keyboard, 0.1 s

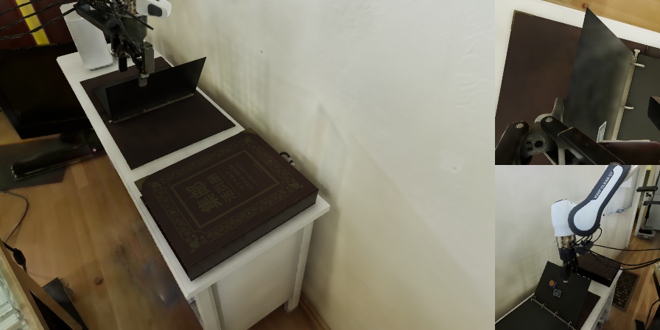R -311 405 759, -22 97 -7, -73 -12 68, 84. Camera 570, -2 69 72, 100 3 0

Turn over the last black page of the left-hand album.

> a2 r3 w2 x1
